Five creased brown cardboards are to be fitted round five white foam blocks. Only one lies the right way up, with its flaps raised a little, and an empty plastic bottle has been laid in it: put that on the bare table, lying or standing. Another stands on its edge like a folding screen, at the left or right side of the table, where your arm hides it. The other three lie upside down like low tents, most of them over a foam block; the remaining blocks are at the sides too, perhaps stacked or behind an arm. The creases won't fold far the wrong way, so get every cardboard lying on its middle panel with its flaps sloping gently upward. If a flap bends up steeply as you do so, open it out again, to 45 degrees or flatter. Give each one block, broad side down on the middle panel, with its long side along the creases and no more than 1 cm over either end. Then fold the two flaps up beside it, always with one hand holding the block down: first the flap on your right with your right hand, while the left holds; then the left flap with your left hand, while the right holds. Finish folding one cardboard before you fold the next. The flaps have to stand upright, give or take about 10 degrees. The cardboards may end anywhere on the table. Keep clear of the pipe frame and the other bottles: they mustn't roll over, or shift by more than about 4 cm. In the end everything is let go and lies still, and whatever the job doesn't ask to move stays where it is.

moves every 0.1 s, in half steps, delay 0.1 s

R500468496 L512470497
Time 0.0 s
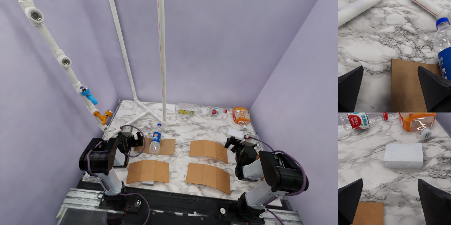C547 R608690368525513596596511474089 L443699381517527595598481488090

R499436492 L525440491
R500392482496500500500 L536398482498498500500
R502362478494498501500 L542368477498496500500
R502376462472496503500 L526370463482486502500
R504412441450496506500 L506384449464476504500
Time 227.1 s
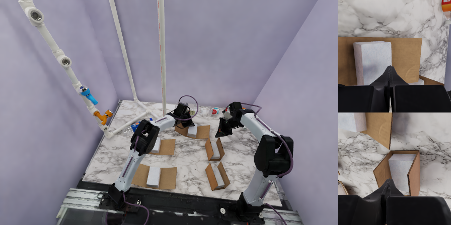C547 R575685372466589530591539488000 L544695405567559546571431484000

R505522582521522546500 L496510478494512505500
R512530575519520544500 L500506480496510502500
R509528565518516538500 L500502484498508502500
R500512554519510530500 L501502488498506500500
R497504547519506526500 L499502490
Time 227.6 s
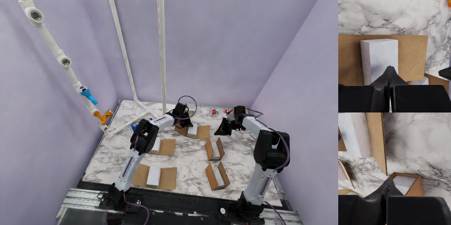C547 R577694382454579540579557478000 L542697404567561542572433483000

R498500538519504522500 L499500494
R502504532514502519500 L500500496
R505506526512502517500
R504506522510502515500
R502504520511502513500
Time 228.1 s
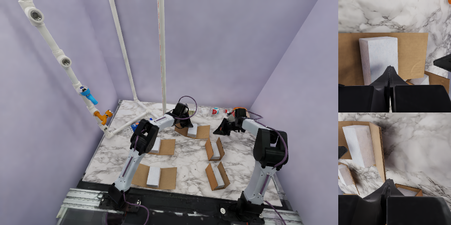C547 R578697387449573545573565478000 L542697403568561541571432482000

R504502518510502513500
R504502520510502513500
R504498518509500511500
R502494514509500509500
R499492510507498507500
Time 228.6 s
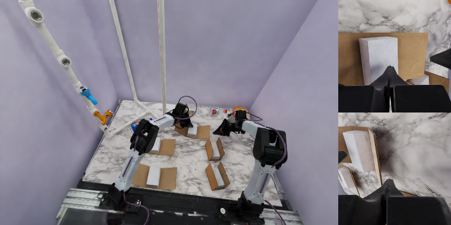C547 R578700389447570548570568478000 L542697403568561541571432482000

R499488508507498507500
R499488508507498507500
R499488508507498507500 L500494502
R501490508505498506500 L500494502
R502494504 L500494502
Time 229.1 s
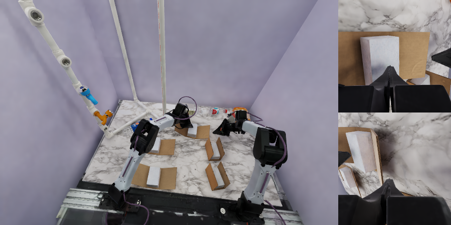C547 R578699389445568549568570480000 L542698403568562540572433482000

R500496502 L500494502
R500496504 L500494502
R500496504 L500494502
R500496504 L500494502
R500496504 L500494502
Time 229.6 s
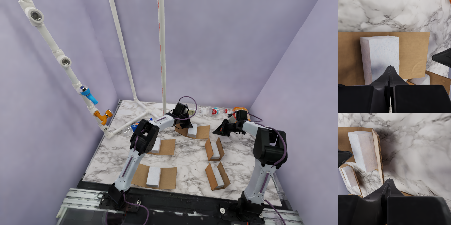C547 R578699389444567549567571480000 L542698403568562540572433482000

R500496504 L500494502
R500496504 L500496502
R500496504 L500496502
R500496504 L500496502
L500496502
L500496502
L500496502
L500496502
L500496502
L500496502
L500496502
L500496500
R498510498 L502502500
R496516498 L504506500
R494528499 L506518499
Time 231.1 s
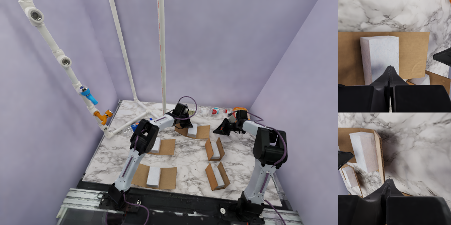C547 R578699390444566550567571481000 L542698403568561540572432482000

R492536501 L506526497
R490540501 L503540494498500504500
R490540497 L501552490495500507500
R487538493 L499556488493500507500
R489532493 L499556488493500507500
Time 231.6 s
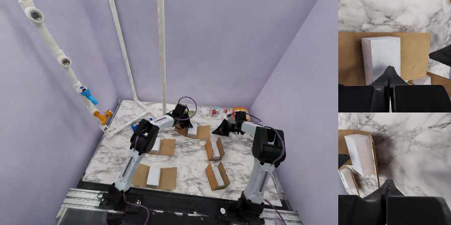C547 R578702391444566550567572481000 L542699403567561541572433482000

R491526495 L496562486491500509500
R491524495 L496562486491502509500
R491526493 L496566484491502509500
R491528491 L494570483489502509500
R491528489 L494576481487502511500
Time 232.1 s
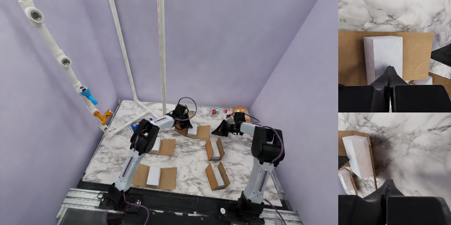C547 R577704392444566550567572481000 L541700403566562541573433483000

R491528489 L494578481487502511500
R491524489 L494574483487502511500
R493522489 L494574483487502510500
R493520489 L494574481487502510500
R495518491 L496574480487502510500
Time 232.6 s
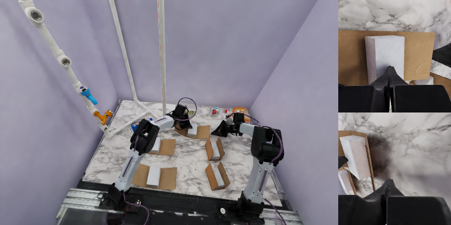C547 R577706391444566550567572481000 L541700403566563542573434484000

R495518491 L494574483487502510500
R495518491 L494574483487502510500
R495516491 L496568482489502509500
R495510494 L494560483489502509500
R498504498 L494558483489502509500
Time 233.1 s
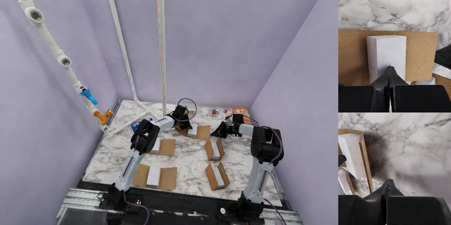C547 R576708390444567549567571480000 L542702403566563541573433484000

L492558481489500511500
L492558481489500511500
L490558481489500511500
L490558481489500511500
R498498500 L490558481487500511500
R496498500 L490558481487500511500
R488498503 L490558481487500511500
R482498504 L490558481487500511500
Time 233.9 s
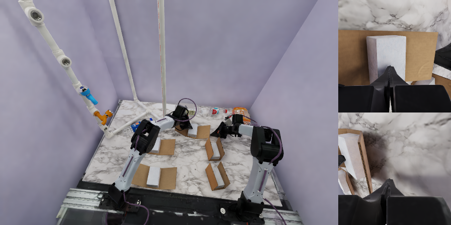C547 R576708390444567550568571480000 L542702403567562541572433483000

R473496507 L490558481489500511500
R469492510 L490558481489500511500
R463482514 L490558481489500511500
R462470516 L490558481487500511500
R458456521 L490558481487500511500
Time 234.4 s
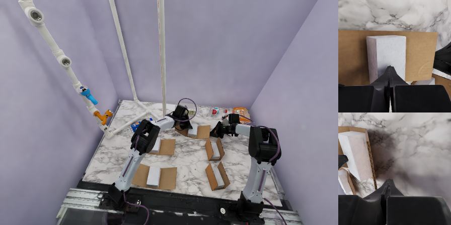C547 R570708390444567548568571480000 L542702403567562541572433483000

R457440525506502499500 L490558481487500511500
R455432531508502499500 L490558481487500511500
R459426533508502499500 L490558481487500511500
R465428530508504499500 L490558481487500511500
R473432527508504499500 L490558481489500511500
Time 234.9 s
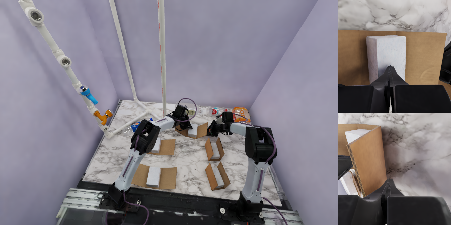C547 R561706392444568546568570479000 L542702403567562541572433483000

R479438525508504499500 L490558481489500511500
R483440524508504499500 L490558481489500511500
R483440524510502501500 L490558481487500511500
R488442521510502501500 L490558481487500511500
R486444522510502501500 L490558481487500511500
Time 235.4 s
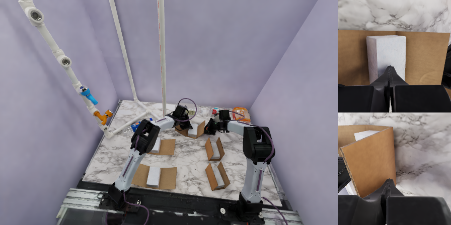C547 R556704393445569546568570478000 L542702403567562541572433483000

R485446524510502501500 L490558481487500511500
R485444524512500501500 L490558481487500511500
R485446524512500501500 L490558481487500511500
R490448521512500501500 L490558481487502511500
R494450521510500501500 L490558481487502511500
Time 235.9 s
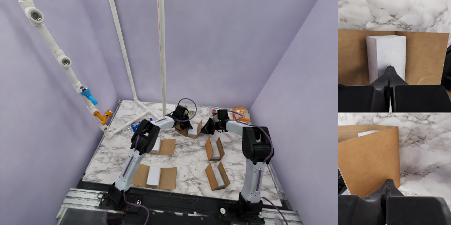C547 R554703394445569547568569477000 L542702403567562541572433483000

R496450521512500501500 L490558481489502511500
R496450521512500501500 L490558481489502511500
R496450521510500501500 L490558481489500511500
R496452521510500501500 L490558481487502511500
R496454519510500501500 L490558481487500511500
R497464510508500501500 L490558481487500511500
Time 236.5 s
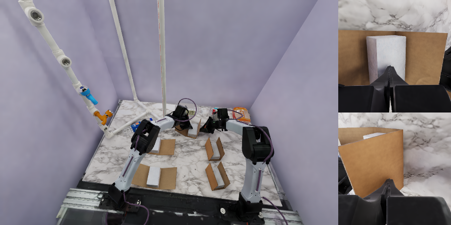C547 R554701396445568548568570478000 L542702403567562541572433483000

R500476502 L490558481487500511500
R500486500 L490558481489502511500
R502496498 L490558481487502511500
R502504498 L490558481487500511500
R502504498 L490558481487502511500
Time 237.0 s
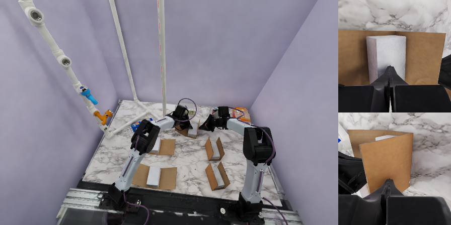C547 R554697397445567550568571481000 L542702403567562541572433483000

R500504498 L490558479487502511500
R500504498 L490558481489500511500
R500504498 L488558481487500511500
R502504500 L488558481487502511500
L488558479487502511500
L488558479487500511500
L488558479487500511500
L488558479487500513500
L488558479487500513500
L488558479487502511500
L488558481487500511500
L488558481487500511500
R504500498 L496528486495502507500
R510496497 L505500493500502500500
R511494495 L510478499504504496500
R513488492 L512450503509504493500
R519480492500498498500 L515422504513502489500
R521474494502498496500 L515400506517502486500
R520446496502498484500 L515376506522502483500
R516418500503498472500 L513356509526502481500
